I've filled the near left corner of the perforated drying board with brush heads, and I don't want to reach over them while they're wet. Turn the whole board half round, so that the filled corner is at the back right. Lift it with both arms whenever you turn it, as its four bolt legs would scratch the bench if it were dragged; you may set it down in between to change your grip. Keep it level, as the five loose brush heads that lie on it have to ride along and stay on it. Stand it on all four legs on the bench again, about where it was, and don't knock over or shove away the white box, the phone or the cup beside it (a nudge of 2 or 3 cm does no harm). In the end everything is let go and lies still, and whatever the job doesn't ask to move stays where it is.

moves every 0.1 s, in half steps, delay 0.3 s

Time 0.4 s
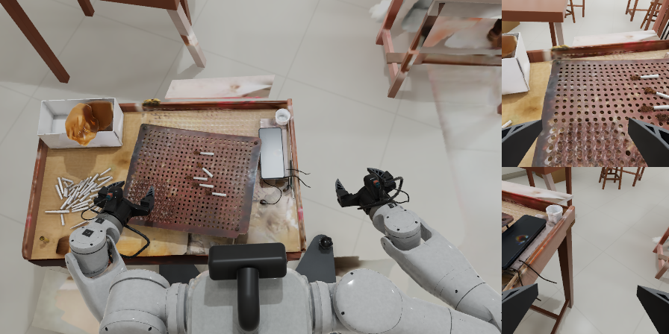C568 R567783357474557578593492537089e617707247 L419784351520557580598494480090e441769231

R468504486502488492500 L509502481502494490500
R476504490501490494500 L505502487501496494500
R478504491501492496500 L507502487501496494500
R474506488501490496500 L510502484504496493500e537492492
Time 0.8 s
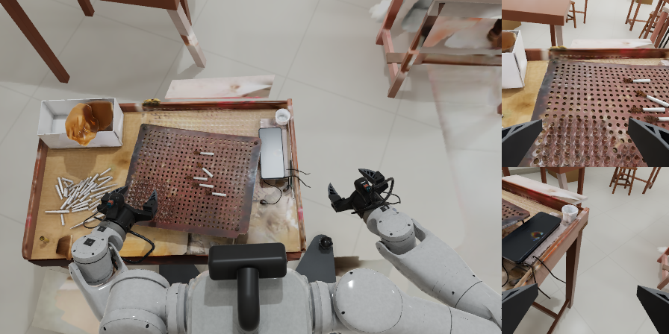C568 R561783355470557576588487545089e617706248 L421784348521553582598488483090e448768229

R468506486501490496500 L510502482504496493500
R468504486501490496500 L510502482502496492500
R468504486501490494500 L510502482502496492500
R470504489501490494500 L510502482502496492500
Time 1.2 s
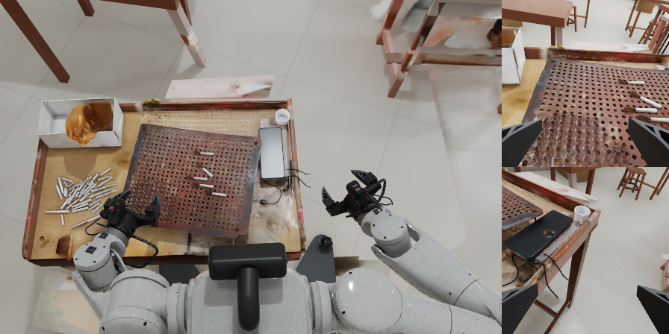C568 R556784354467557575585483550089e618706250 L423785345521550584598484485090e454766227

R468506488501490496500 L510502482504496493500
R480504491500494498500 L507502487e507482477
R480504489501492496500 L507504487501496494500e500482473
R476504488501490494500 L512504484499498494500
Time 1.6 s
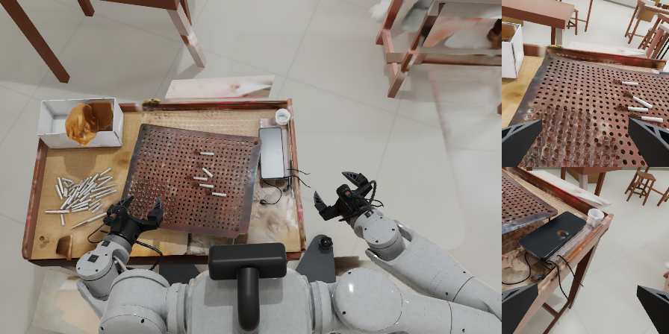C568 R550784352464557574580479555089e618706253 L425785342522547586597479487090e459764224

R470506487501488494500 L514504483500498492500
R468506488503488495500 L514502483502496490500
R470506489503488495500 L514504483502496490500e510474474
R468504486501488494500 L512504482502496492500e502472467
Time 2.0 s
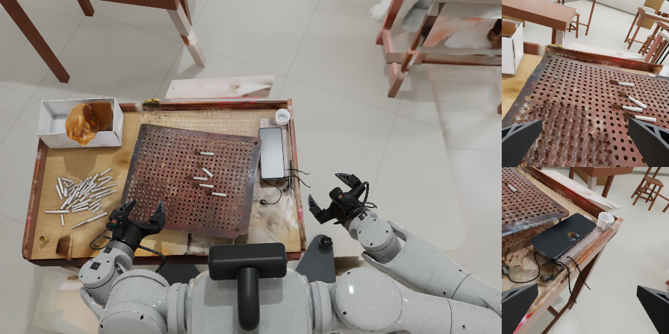C568 R546784350461557573576475560089e619707255 L427785339522545586596475489090e461760220

R478504489501494496500 L510506486
R478504491503492497500 L510504486501498494500
R474504490503488495500 L511502486502496490500
R470504489501486494500 L514506483501496488500e496472472
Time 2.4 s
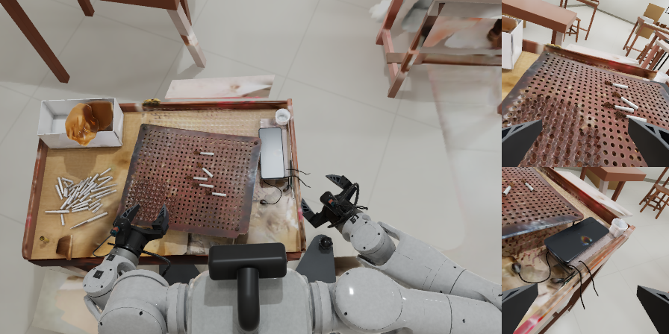C568 R540785348459556571571470564089e619707259 L429786336522543588595470491090e464756216

R468504486503486495500 L514506483501498488500e487470466
R468504486503488495500 L515514479498498491500
R476506488501492496500 L510510486499498494500
R476504490503488495500 L510506486500496492500e489476477
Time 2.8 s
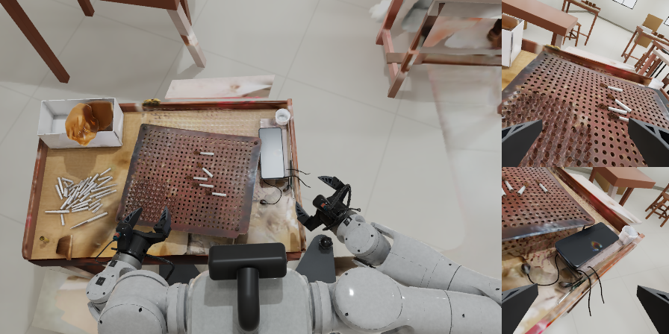C568 R535785347455556569563465569089e619708262 L431786334523539589593463493090e465752213

R474504490504486493500 L512506484500496490500e484470472
R470506489504486493500 L515512479498498489500
R468506488506484493500 L512512482501498488500
R472506489503486495500 L511508486501498488500e488476481
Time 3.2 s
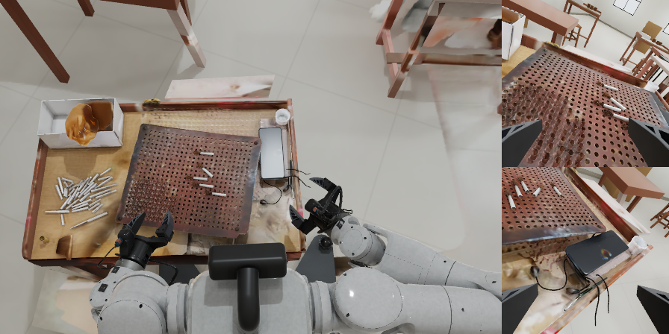C568 R530785345452556567556460573089e619709266 L433786331523537590590458495090e465748209

R474506488503486495500 L511508486498496489500e481472475
R472506489506484493500 L517512481498498489500
R472508489506484491500 L517510481499496487500
R470506489506482491500 L514510483499496485500
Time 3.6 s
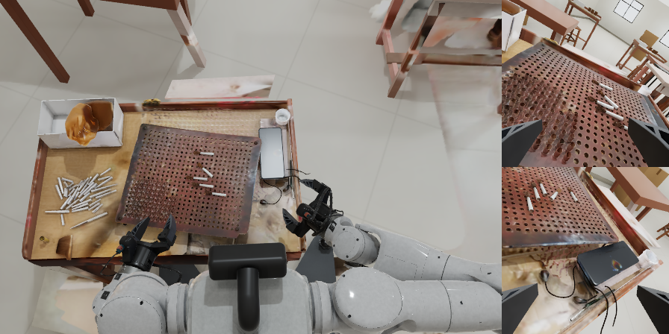C568 R525786344447555565546455576089e619710271 L435788329523534591587451496090e464744206

R481506491501490496500 L509506490500498492500e474480481
R483506494503490497500 L507508489498498491500e466478478
R477506493508484492500 L516510483497500487500
R472506489509480490500 L514512485497496485500
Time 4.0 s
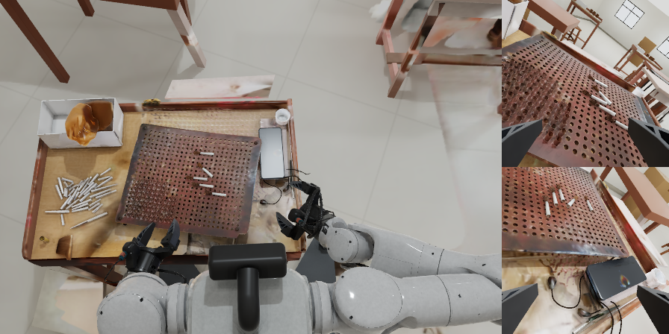C568 R519786342444556561536450579089e619712275 L437788326523531592583444499090e464740203

R478506491506484493500 L511508488499496487500
R479506493506484493500 L511508488499496485500e484482488
R475506494508478492500 L513510487498496483500e479482485
R471504493510478492500 L516516483495498485500
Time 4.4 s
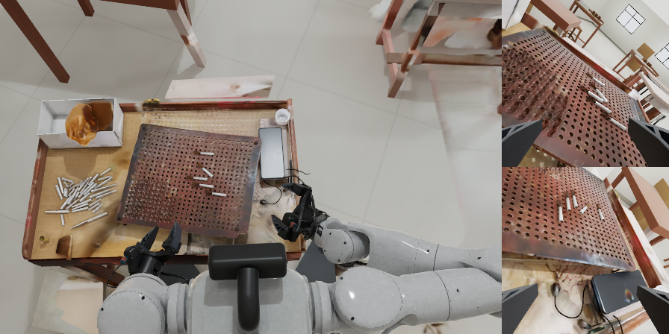C568 R515787341440555558524443579089e618713279 L440790324524530592577437501090e461737201

R473504494513476491500 L514514485496496483500
R473506492513474491500 L513512487496494481500
R479504495510480492500 L511510488498496483500e491490494
R479504495510480492500 L511508490498496483500e485490492
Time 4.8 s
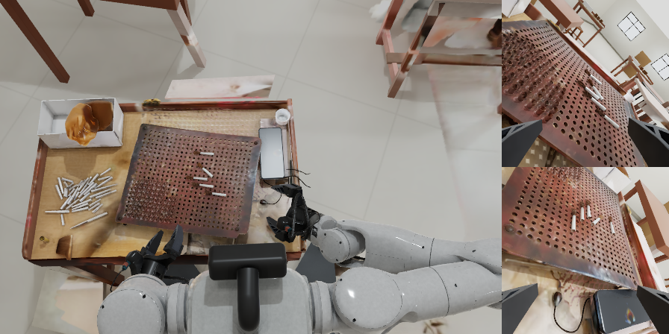C568 R509788339435555552507436577089e617714283 L442792321525529593569428504090e460735199

R479504495512478493500 L513512491495496485500
R480506497512478495500 L513512491495496485500
R490504498507488497500 L506508493498498491500
R492504498507488496500 L505506495498498489500e487496495
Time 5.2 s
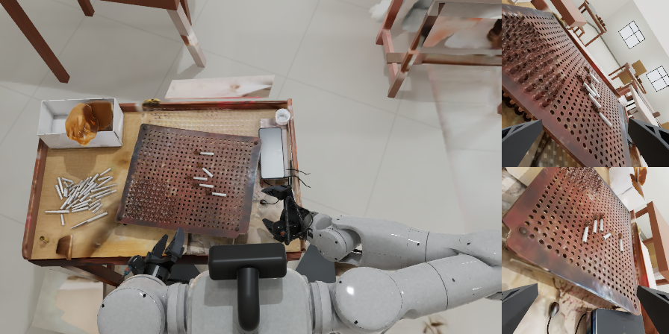C568 R505788338430555546491430571089e616714287 L445793320525527593560420507090e460733199

R486504497510482494500 L507506496497498485500e487494495
R486504499510480494500 L508510492495498486500
R490502498507486496500 L506508493496498491500
R492502498509486496500 L505508495496498489500
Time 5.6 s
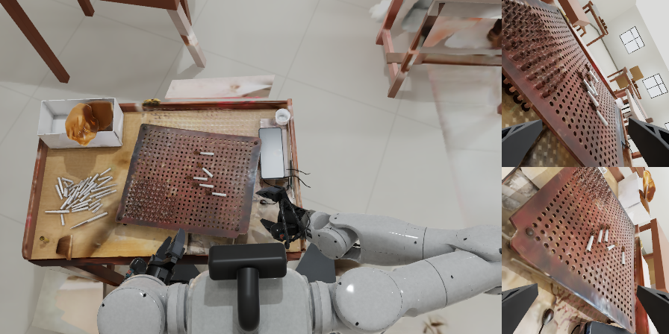C568 R502789338427554541481426564089e615714290 L446794319526526593552415509090e460733199

R489504495509484496500 L505508495495496486500
R490504498509484496500 L505506497497496487500
R490504498509484496500 L505506497496496489500e489496495
R492504500510482494500 L505506497497496487500e485496494
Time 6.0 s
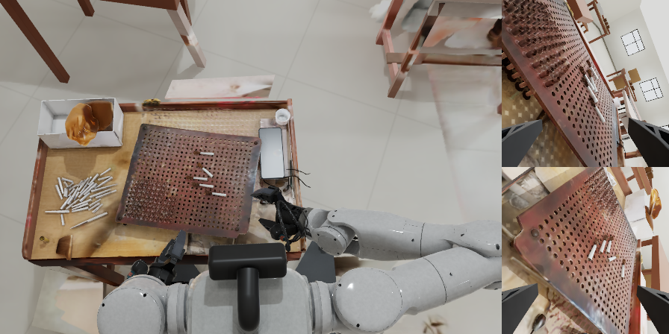C568 R500789338424554537472422556089e614714292 L447795318526526593545411512090e459733198

R490504498512480495500 L510508494495498485500
R492502500514478495500 L508510494494498484500
R494504499507486497500 L503506497496498491500
R496504501511484496500 L502504499496496489500
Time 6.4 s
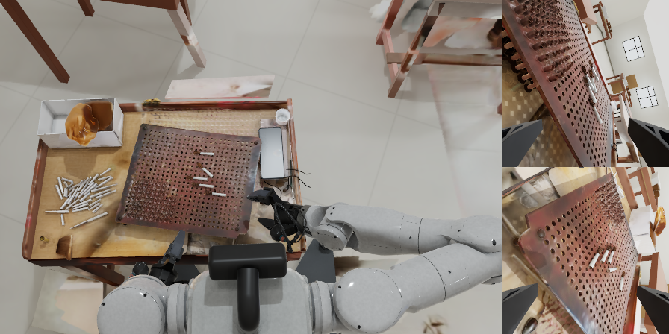C568 R498789337421554531463419546089e613714295 L448796318526525593535408515090e458732198

R491502496517474496500 L505506497494496480500
R494502501511482496500 L505506497495496485500
R496502501513480497500 L500506498495496485500
R495504497519470496500 L502506499493494478500e492500498
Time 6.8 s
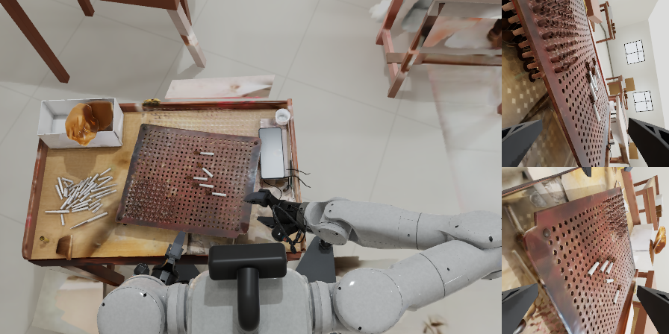C568 R497790337419553524454417531089e612714297 L449797317527526593524405519090e459732198

R496504501517472496500 L500506500494494482500e488498497
R498502501515478497500 L505504497495498485500
R498500501508488500500 L503504497496500491500
hold
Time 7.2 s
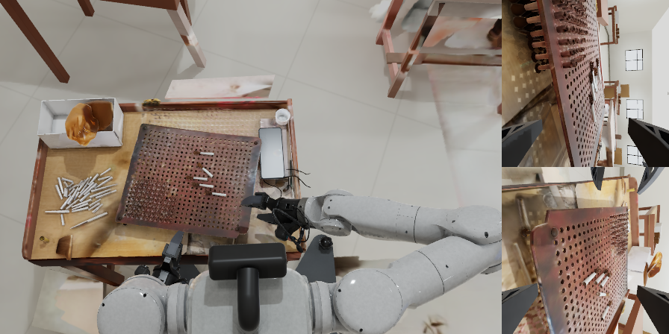C568 R496790337417553515448415513089e611713299 L449797317526525593511403523090e459733198

hold
hold
hold
R498512500 L503504507498498500500
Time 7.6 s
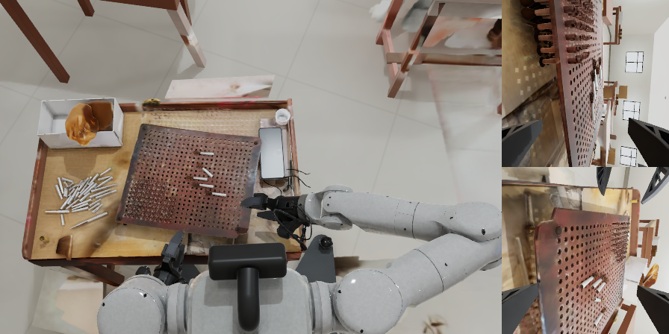C568 R495790337416553512448415507089e610713301 L449798317527526593507403525090e459733198

R494524501 L504506511496496501500
R494532499 L506504516496496501500
R494532499 L506504518496496501500
R494528499 L504504517496496501500e492504500
R485522501 L506502518e486504499
R479518501 L512502519498498501500
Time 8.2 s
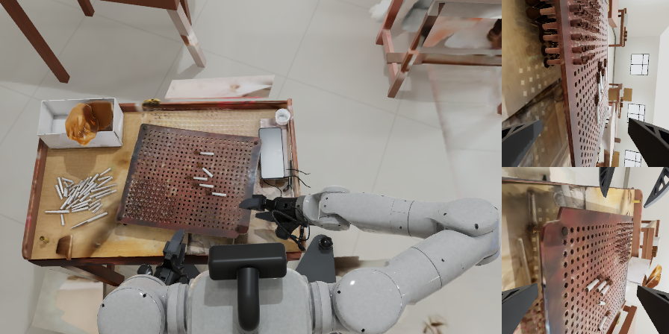C568 R494795337416553512448415507089e608715304 L450800319525530592508405529090e460734199

R475514502 L509504523496496501500
R472512504 L509502523
R477510503 L506500520500498500500e485510501
R485506503501500504500 L506500520e479510501
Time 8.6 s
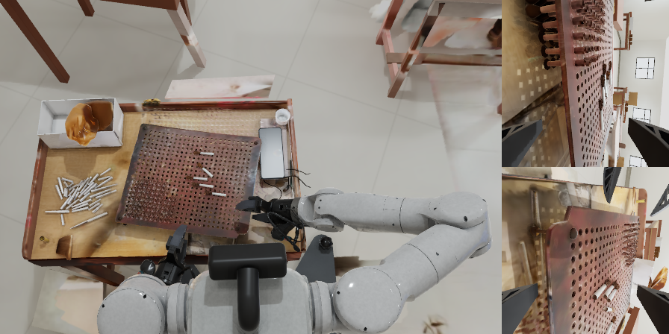C568 R491799337416553512448415508089e605717308 L451802322522534591508406533090e459735200

R489504502502500509500 L509500521
R491504502502500509500 L507498522
R493504503500500508500 L507498522
R493502503501500506500 L506500518
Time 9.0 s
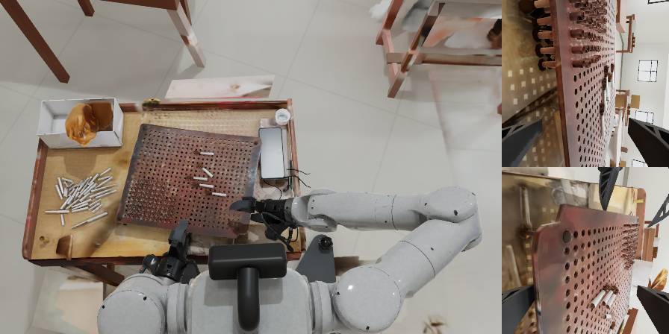C568 R487800338414550512451413507089e602719311 L452802326521534591508406533090e458738201

R496502501503500507500 L505502515e485512505
R496500501503500507500 L505506514e483512504
R500502502501500504500 L507506512
R498500501501500504500 L505504512
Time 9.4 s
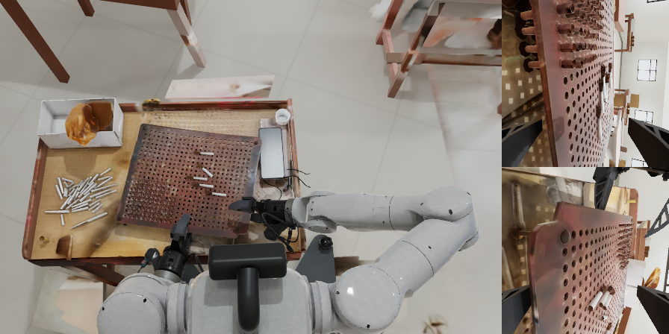C568 R486801338411545512456411506089e602721311 L452802330521534592508406533090e457741202

R498500500501500506500 L504504511
L504504509
L504504507
R498498500501500504500 L504504507
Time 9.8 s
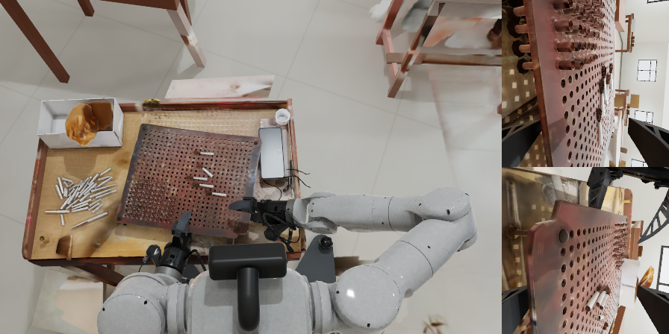C568 R485801338410541513459409505089e601722311 L453803332521534592508406533090e456743203

L504504507
R500502500501500504500 L504504509
R498498501501500506500 L504504509
R498500500501500506500 L504504509
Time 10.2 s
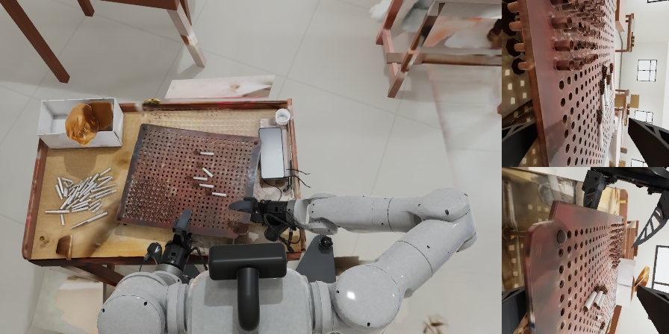C568 R485801338409540513461408505089e601723311 L453803334521534592508406533090e456745204

L503504505e491504502
R500500500501500504500 L503504507e491504502
L504504507
R500500500501500504500 L504502507
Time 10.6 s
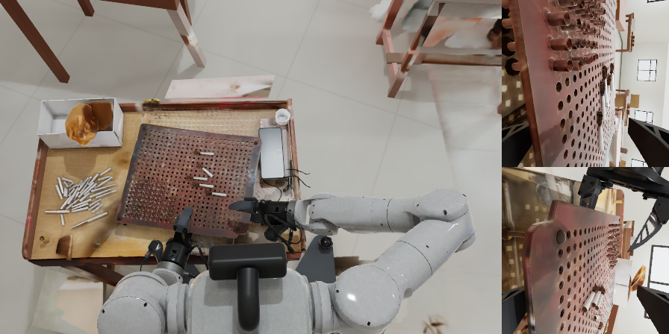C568 R485801338408537513463407505089e601724311 L454804336521534592508406533090e455746205

L503502503
hold
hold
hold
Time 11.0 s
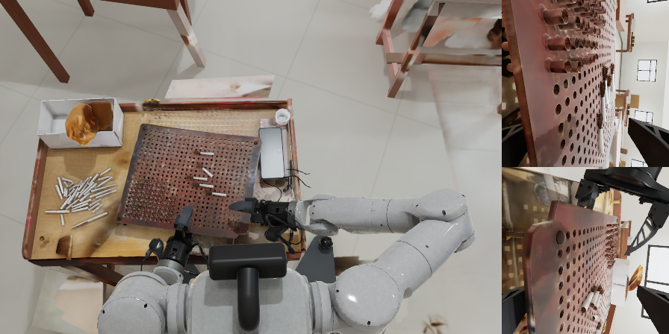C568 R485801338407535513465406504089e601724311 L454804337521534592508406533090e455747206

hold
hold
hold
R501496502498502510460 L500494502507500497460
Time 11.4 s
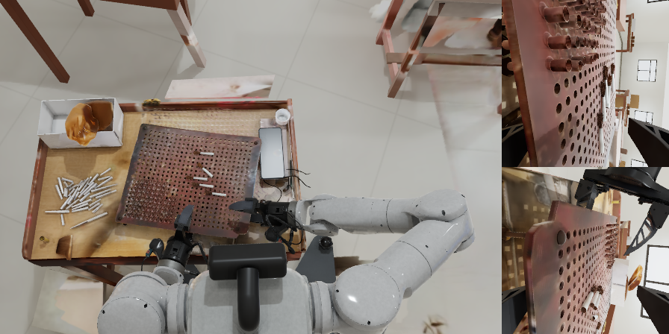C568 R485800338407534513466406504089e601724311 L454804337521534592508406533090e455747206

R503492505497502520460 L498488501514500493460
R503494503497500522460 L496488501516498492460
R501490504497500522460 L496490499516498494460
R501490504497502522460 L498484501518500494460
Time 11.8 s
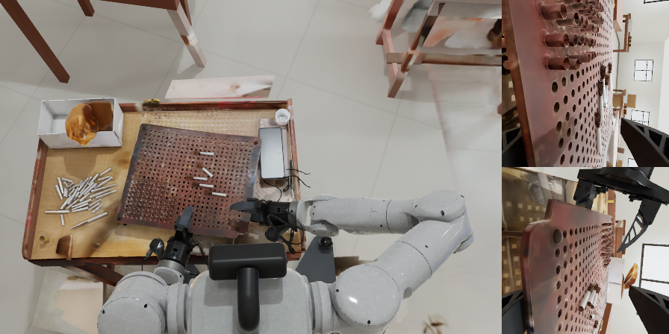C568 R486800338405528514473404506056e600726311 L454803337522528593505404528057e454748206

R503492503497502522473 L497480503518500492471
R502492500495500521491 L497482503518500492487
R502496500495500519495 L496488501516500494490
R500492502499500514495 L493496503509500498494
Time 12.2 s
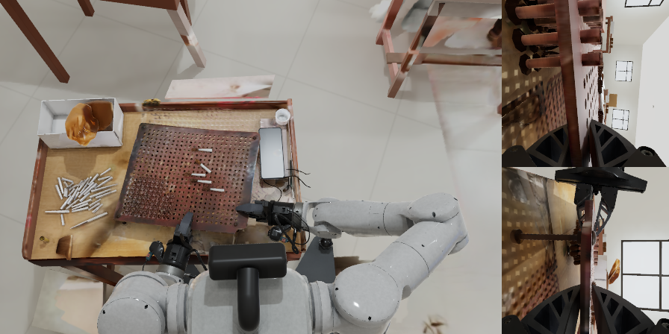C568 R486797340402512514489401507005e599730311 L454800337522515596500401516010e453749206

R499488506501500506494 L493494503504498499495
R500470502505500505494 L494474501508498502495
R500454498511500507494 L495456497512498503495
R501446496515500508494 L495446495516498504495
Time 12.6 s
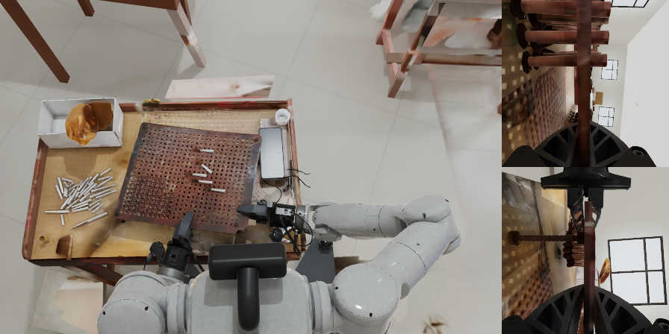C568 R487798339401505514496401510006e597733311 L454800337523509597497401510006e452750207

R501448494515500508494 L496448493518498504495
R502452499509500506494 L497454497512498503495
R501456502 L496460501
R500470502 L494474501
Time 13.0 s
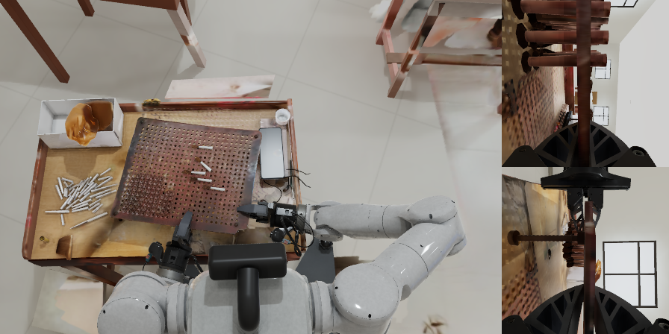C568 R487791338401502514498400501007e600731309 L455792335523501597499400502006e452748206

R500482502 L494486501
R499488504 L493490503
R499488504 L493490503
R499488504 L493490503
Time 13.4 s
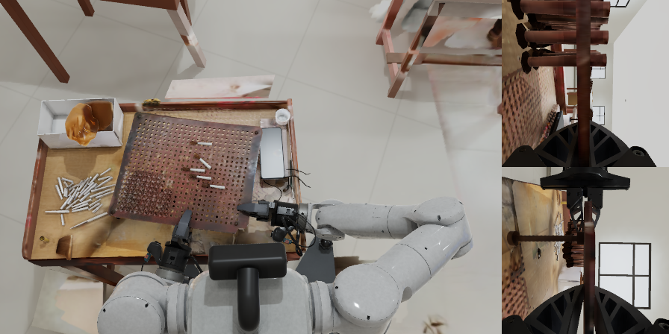C568 R487787337401501514499400500007e601729308 L455788335523500597499400500006e452746204

R499488504 L493490503
R500488502 L494492501
R500492502 L496494501
R500492502 L496496501
R501494502 L496496501
R501494502 L496496501
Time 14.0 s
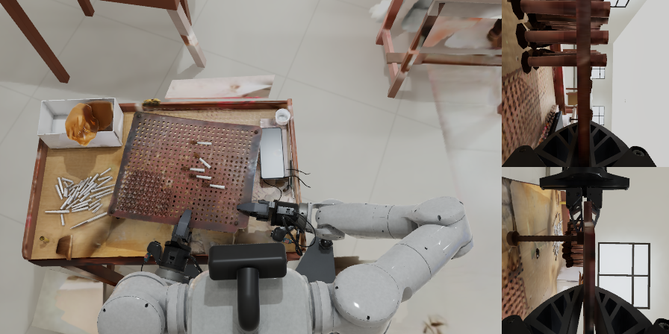C568 R487786338401500514500400500007e601728308 L455787335523499597499400500006e451746204

R500494502 L496496501
R500494502 L496498501
R501496502 L496498501
R496492493 L492494500500506500495
R490488483 L488490499500512502495
R484490480500498500493 L484488500501514504495
R483490477 L483488504501516502494
R481492477500496500492 L482488506500518502494
R485496478 L486490505500514502494
R482496479499496498493 L486488507501512502494
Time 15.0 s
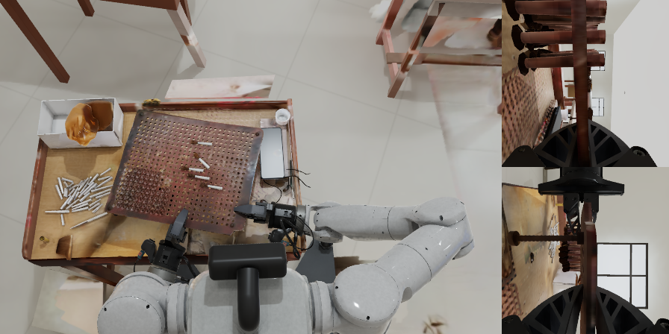C568 R484784335401499514501400500008e602728308 L452785335532500595499400500006e446747205

R479494476499494498492 L484488508502516500494
R475492474498494500493 L481486510502518500494
R475494474 L481486510501518502494
R482498479 L488490507501510502494
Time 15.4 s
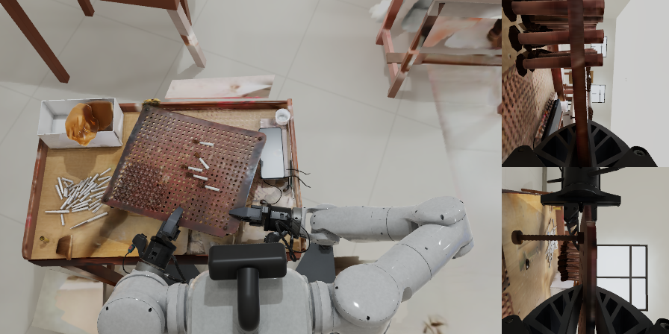C568 R481782332401499512501400500008e601728309 L449784336542500591499400501007e438748206

R481498477498494500492 L489490510500512500494
R473496473498492500492 L485490513500516500494
R470494472498492500492 L482484516502518500494e417498530
R472494473498492500492 L484484517502518500494e411490530
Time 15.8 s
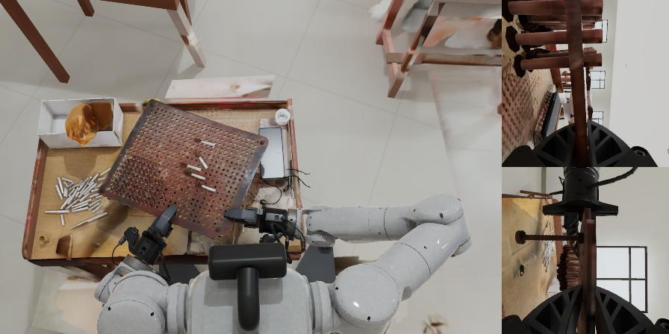C568 R478780330401499511501400501008e600728310 L446782337551501586499400502007e429750210

R470496472499492498492 L486486515501520502494
R468494472500492498492 L486486517502520500494
R465492475500492500493 L485484519504520499494e419486547
R467494474500492500493 L488484518504518499494e415474548
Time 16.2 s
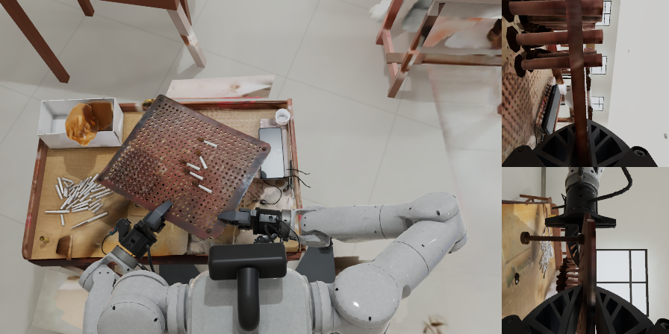C568 R473779328400499509501400501008e598729312 L442781339561502579500400502007e415749215

R467496474498492500493 L490488516502520500494
R465496473498490500493 L492488517500520500494
R463494475500490500493 L491486520502520499494e435476559
R464494471500490500493 L491486519502520499494e430466561
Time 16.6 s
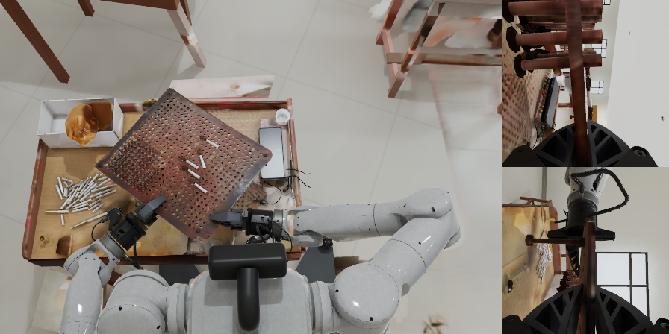C568 R468777327400499507501400501008e595730314 L439779342571502571501400501007e401746224

R464496471498490500493 L492488517502516500494
R463496475498492500493 L491490519500510498494
R461496474500490502493 L491490519500508498494e462474547
R461494474500490502493 L491488519502510499494e455464551
